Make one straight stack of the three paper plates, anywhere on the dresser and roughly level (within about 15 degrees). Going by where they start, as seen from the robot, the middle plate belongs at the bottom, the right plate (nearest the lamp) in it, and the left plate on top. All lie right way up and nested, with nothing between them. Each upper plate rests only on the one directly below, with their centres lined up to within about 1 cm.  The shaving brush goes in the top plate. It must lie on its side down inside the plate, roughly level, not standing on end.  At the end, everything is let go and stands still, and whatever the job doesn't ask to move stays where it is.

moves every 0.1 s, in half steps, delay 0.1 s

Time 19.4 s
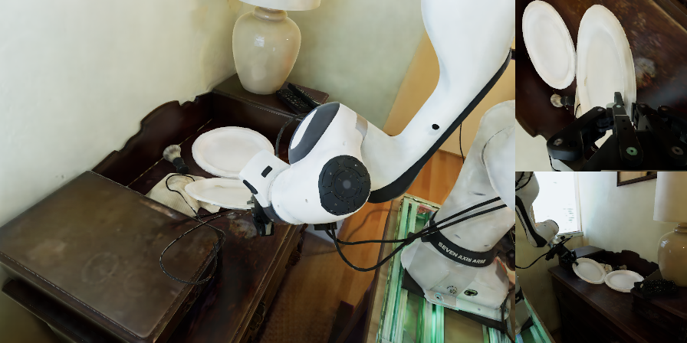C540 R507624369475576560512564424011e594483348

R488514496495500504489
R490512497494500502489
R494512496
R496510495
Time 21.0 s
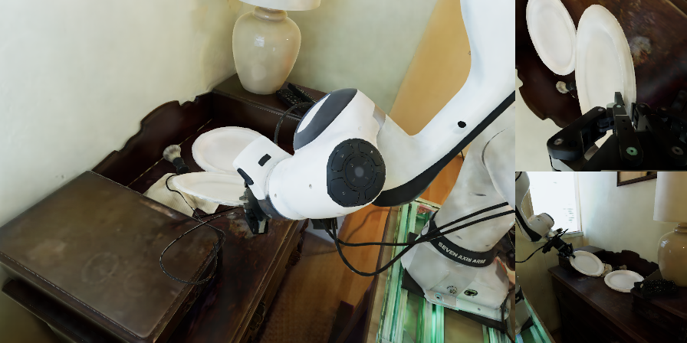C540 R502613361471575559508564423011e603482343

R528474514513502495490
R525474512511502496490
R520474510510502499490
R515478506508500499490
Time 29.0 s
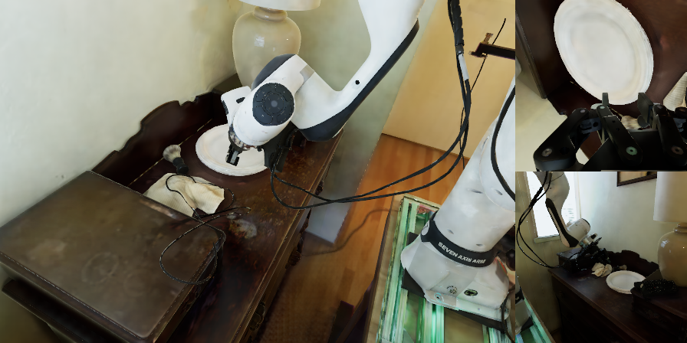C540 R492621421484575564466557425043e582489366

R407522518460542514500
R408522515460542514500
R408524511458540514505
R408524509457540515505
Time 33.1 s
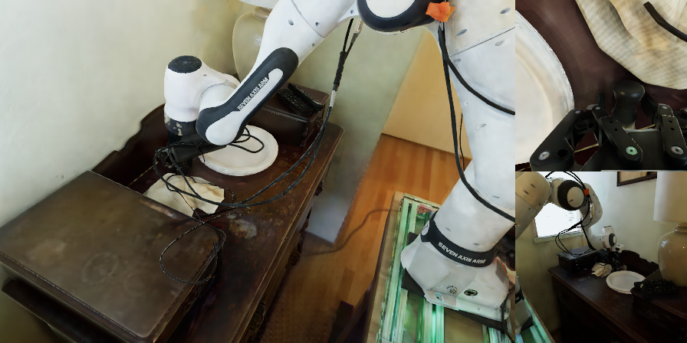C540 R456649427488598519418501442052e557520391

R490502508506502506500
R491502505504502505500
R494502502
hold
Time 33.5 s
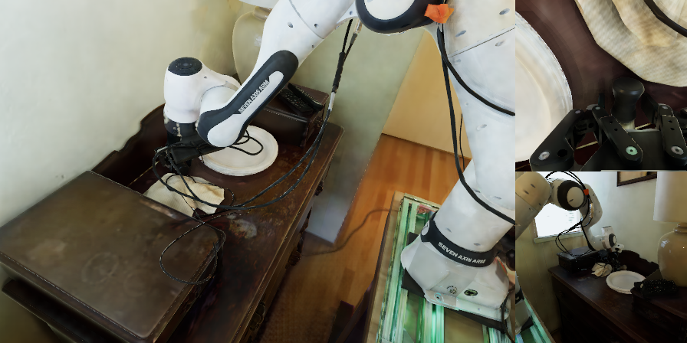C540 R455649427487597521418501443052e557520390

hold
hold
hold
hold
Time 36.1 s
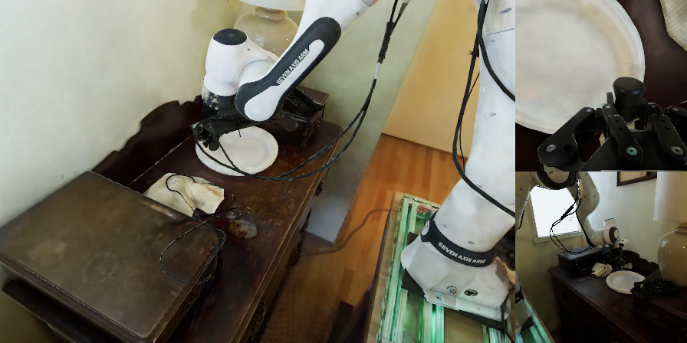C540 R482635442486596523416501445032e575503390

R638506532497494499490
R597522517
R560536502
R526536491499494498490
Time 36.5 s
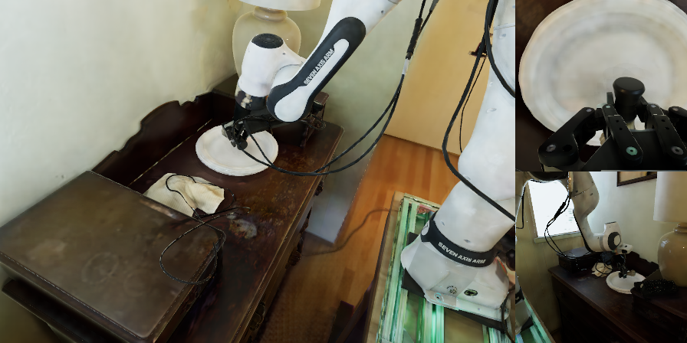C540 R500639448486597522416500445032e581501391

R507532489500494500490
R497524492
R494518496
R496510499
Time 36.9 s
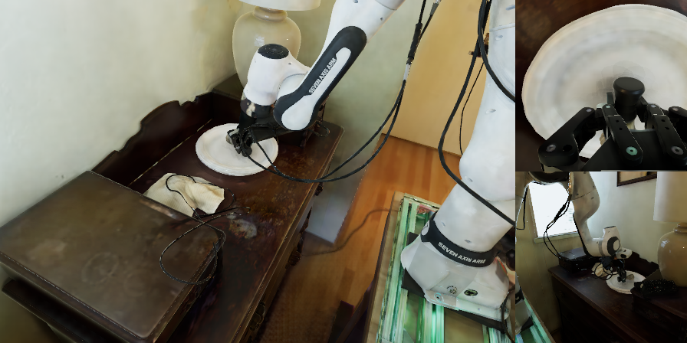C540 R501644446486597521417500444032e580502392

R494502502
R494498502
R494498502
R494498502
R494498502
R494498502
R497498503
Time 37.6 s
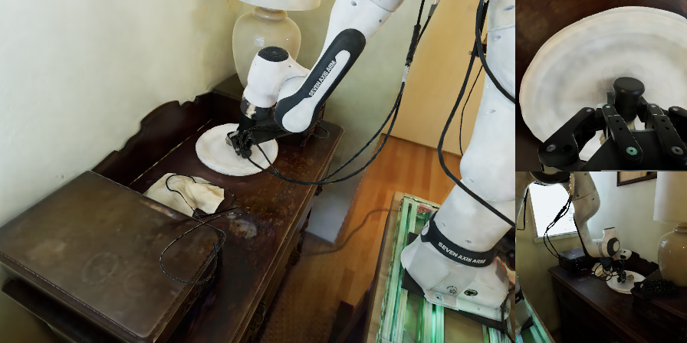C540 R501645446485597521418500443032e579502392

R497498503
hold
hold
hold
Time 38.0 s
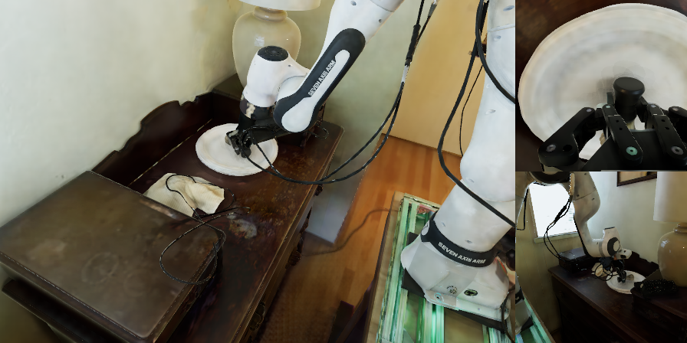C540 R500644447485597521418500443032e579502392

hold
hold
R502502499499500498522
R500502500499500498522
R500500500499500498522
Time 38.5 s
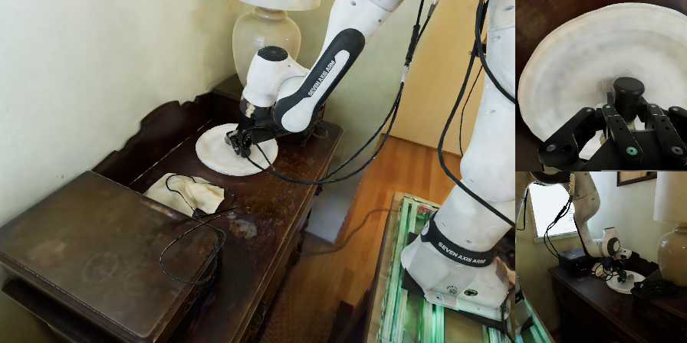C540 R500644447485597521418500443038e579502392

R502500499499500498516
R504502499499500498507
R504502499
hold
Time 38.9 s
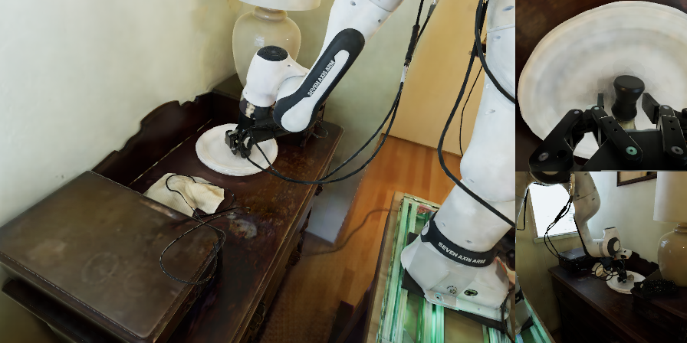C540 R500644447485597521418500443054e579502392

hold
hold
hold
hold
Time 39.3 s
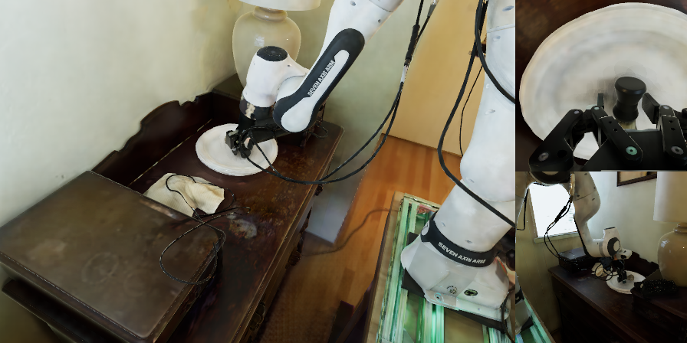C540 R500644447486597521418500443054e580502392

hold
R502478493
R505458490
R511424483500500500510
R522394478500500500510
R534372471502498499519
R545360465501498497510
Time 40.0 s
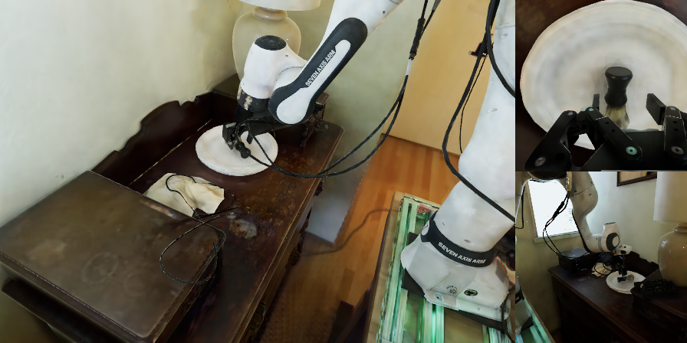C540 R498634445485597521417499444065e583497387

R553360463501498497519
R555364462501496497510
R552390467503496497513
R548414473503496497505
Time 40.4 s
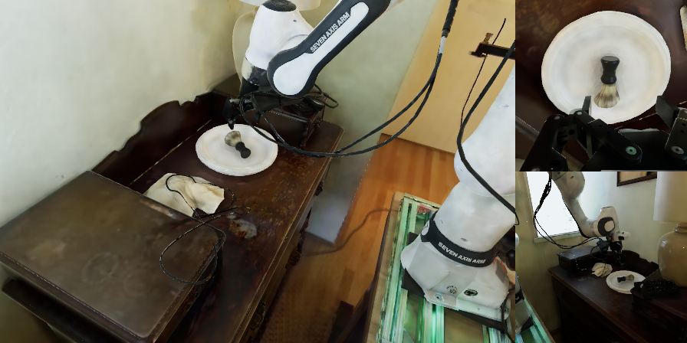C540 R501615441485597520417499444085e591489375

R542448481
R535474490
R528492496
R525498500
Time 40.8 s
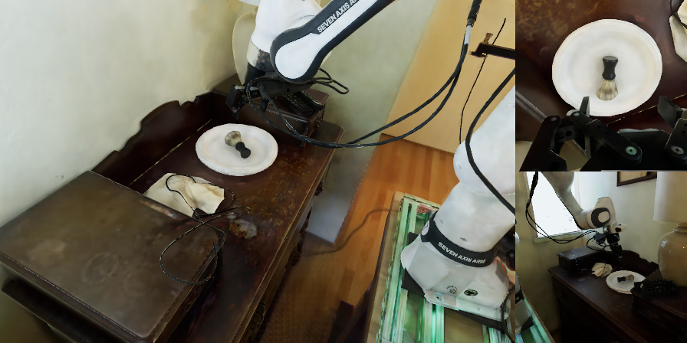C540 R503608439486597521418500443088e594485367

R521498499
R519496500
R515494501
R511494501
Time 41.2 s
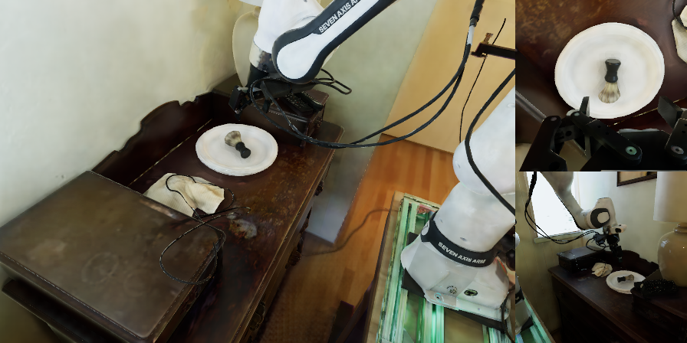C540 R505609439486597520418500443088e595485366

R504494499
hold
hold
R496500501
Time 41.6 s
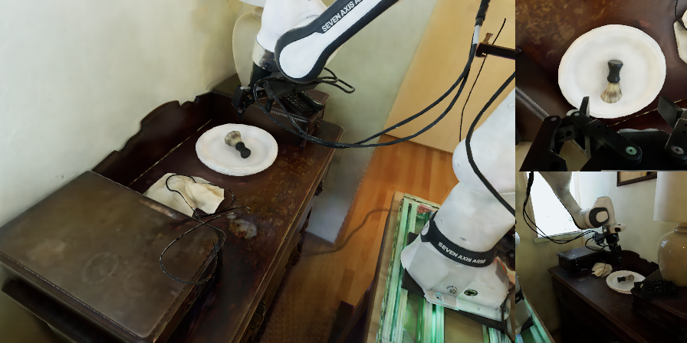C540 R506608438487597521418501443088e595485365

R497502503
R497502503
R497502503
R497502503
R496502501
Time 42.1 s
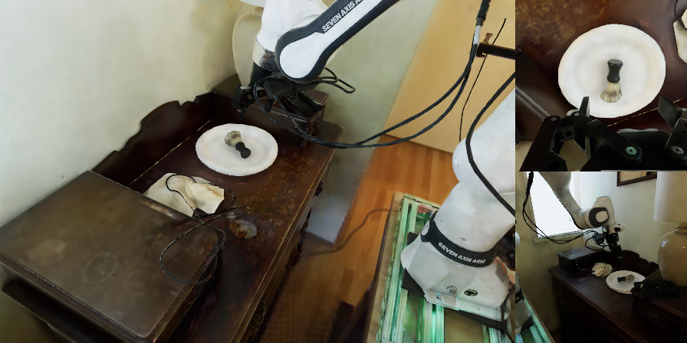C540 R506608438486597521418501443088e595485365

R496502501
R498504501
R498504501
R498504501
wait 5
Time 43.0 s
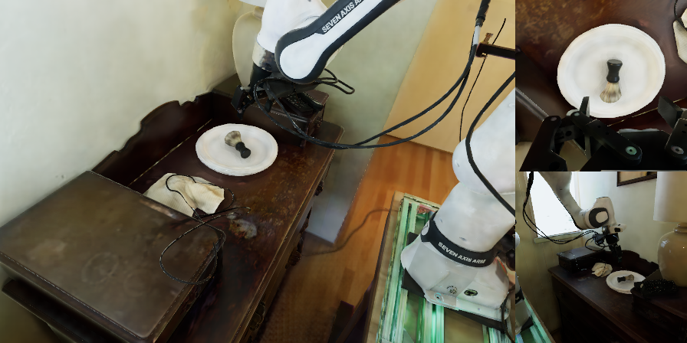C540 R506608438486597521418500443088e595485365

hold
hold
hold
hold
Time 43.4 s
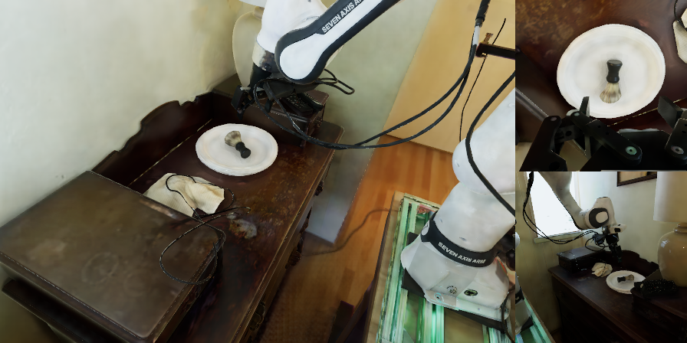C540 R506608438486597521418500443088e595485365

hold
hold
hold
hold
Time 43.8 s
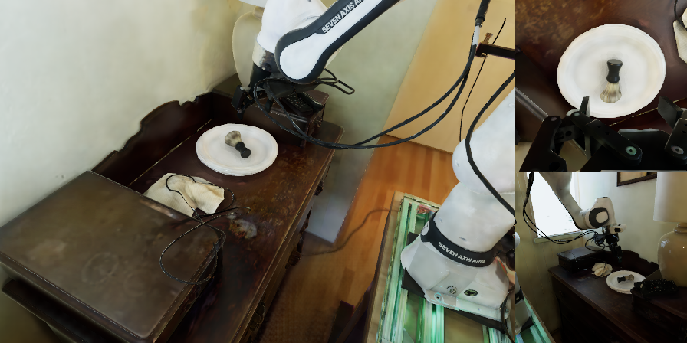C540 R506608439486597521418500443088e595485365

hold
hold
hold
hold
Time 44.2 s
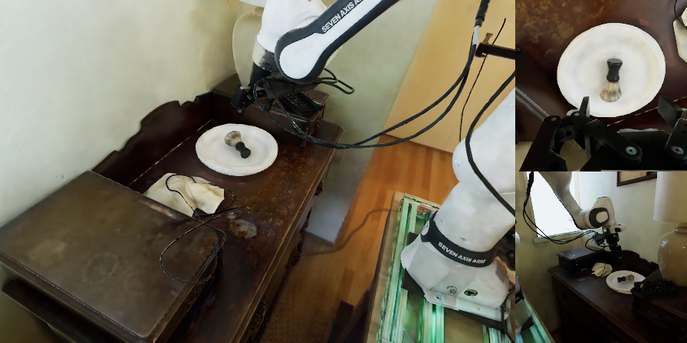C540 R506608439486597521418500443088e595485365

done
